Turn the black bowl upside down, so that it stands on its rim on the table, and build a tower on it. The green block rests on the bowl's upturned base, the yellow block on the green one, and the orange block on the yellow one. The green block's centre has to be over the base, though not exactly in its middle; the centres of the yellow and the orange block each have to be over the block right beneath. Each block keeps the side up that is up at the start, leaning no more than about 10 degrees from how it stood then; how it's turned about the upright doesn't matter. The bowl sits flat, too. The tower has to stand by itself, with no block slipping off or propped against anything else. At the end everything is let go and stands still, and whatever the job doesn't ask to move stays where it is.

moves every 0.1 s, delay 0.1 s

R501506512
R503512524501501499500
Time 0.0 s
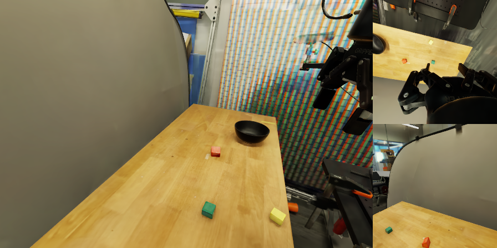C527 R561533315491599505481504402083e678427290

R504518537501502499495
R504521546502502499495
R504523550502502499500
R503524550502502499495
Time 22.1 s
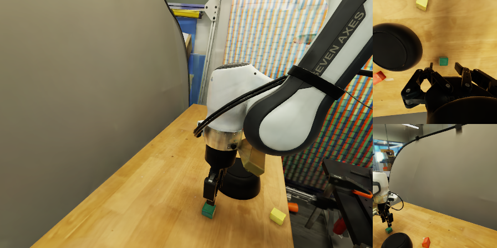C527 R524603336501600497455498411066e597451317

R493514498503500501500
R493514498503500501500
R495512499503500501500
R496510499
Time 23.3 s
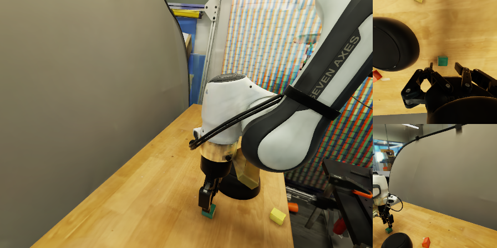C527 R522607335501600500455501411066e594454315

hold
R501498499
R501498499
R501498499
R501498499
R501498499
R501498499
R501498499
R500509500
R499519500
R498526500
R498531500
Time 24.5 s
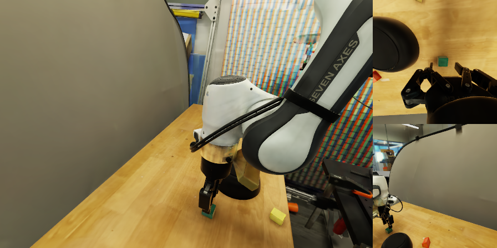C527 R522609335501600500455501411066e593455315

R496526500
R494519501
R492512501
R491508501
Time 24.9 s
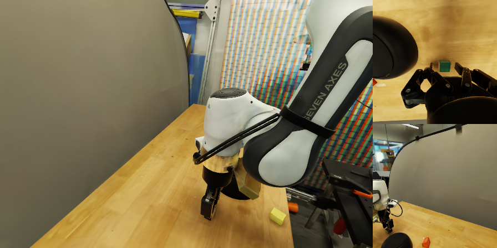C527 R523615335501600501455501411066e590458316

R492506501
R492506501
R494507500499500500460
R496506500499500500460
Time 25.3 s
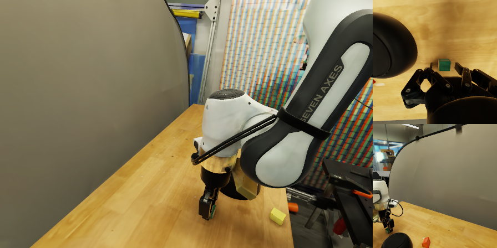C527 R522615335501600501455501411064e590459316

R498504499499500500460
R500501499499500500460
R500499499499500500460
R501498500499500500464
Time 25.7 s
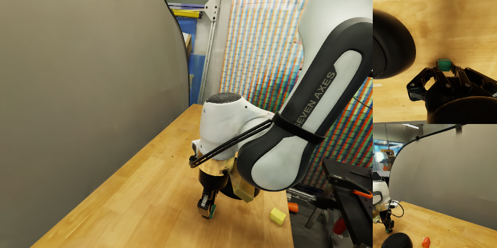C527 R521617335501600501455501411035e589461316

R501498500499500500465
R502498500500500500465
R502498500500500500465
R501498499
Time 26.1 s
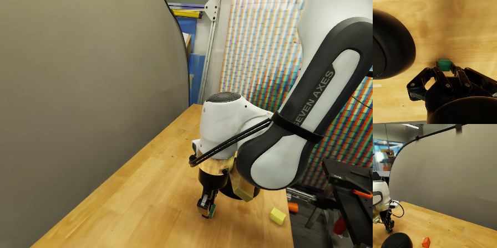C527 R520616335500600500455500411035e590459316

R501498499
R501498499
R501498499
R501486499
R501474499
R504457501
R510444503
R512453502
R514468502
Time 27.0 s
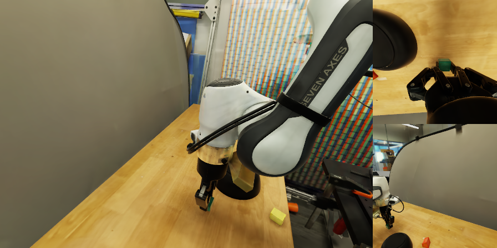C527 R519605336499600500455500411035e593455316

R514484502
R513496502
R511500502
R509499503
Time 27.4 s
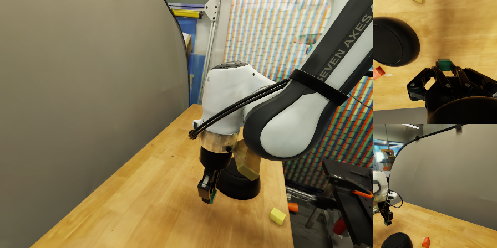C527 R521602335499600500454500411035e597450315

R506498503
R504497502
R502497501
R501497500
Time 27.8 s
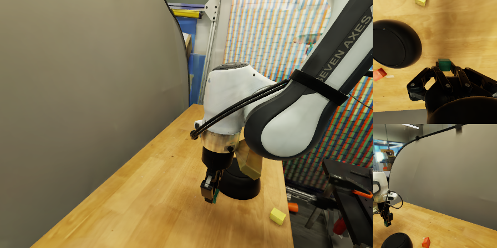C527 R522602336501600500455500411035e597450315

hold
hold
hold
hold
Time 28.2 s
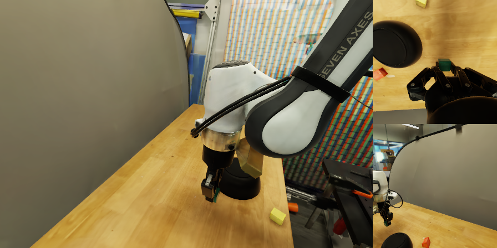C527 R523601336501600500455500411034e598449315

hold
R505492506
R511484513
R521479522
R529478529
R531480530
R534484532
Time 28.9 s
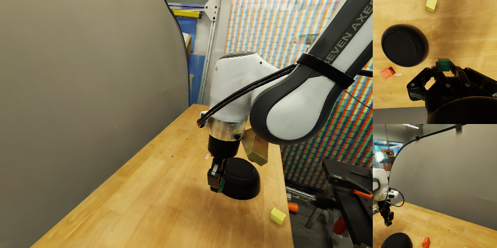C527 R530595345501600501455501411034e603445317

R534487532
R534489531
R534492532
R533494533
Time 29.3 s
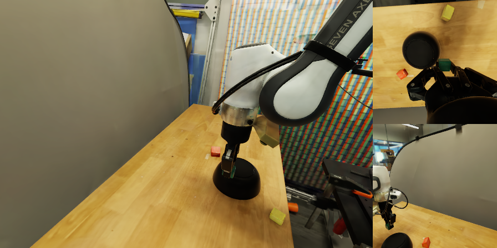C527 R539593354502600500455501411034e608441320

R531496532
R520497522
R515503519
R511507516500500503490
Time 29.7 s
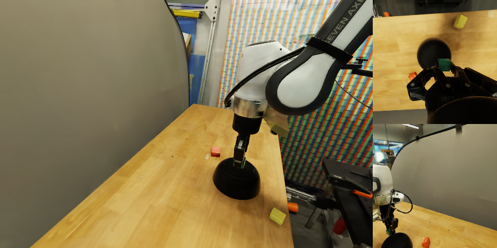C527 R549592362504600499455501411034e613439323

R510510516501500503490
R508511516501500503490
R504510514501500504490
R499512511501500504490
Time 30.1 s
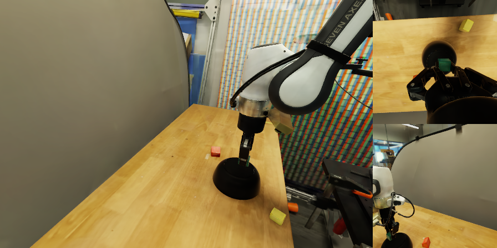C527 R553593365504600499456501410034e613439325

R496514508501501503490
R493516505500501503490
R492518504500501503490
R491518505501501503490
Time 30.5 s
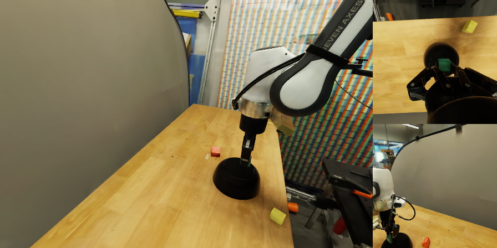C527 R555595366504600500456501410034e613440326

R490518505501501504490
R489515505501501504490
R489512505500501504490
R489510505500501503490
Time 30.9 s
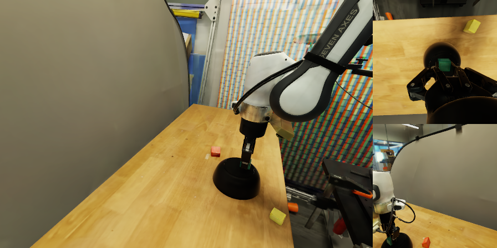C527 R555598366504600500456502410034e611441326

R489508505500501503490
R488507505500501503490
R488507505500501504490
R489507504500501503490
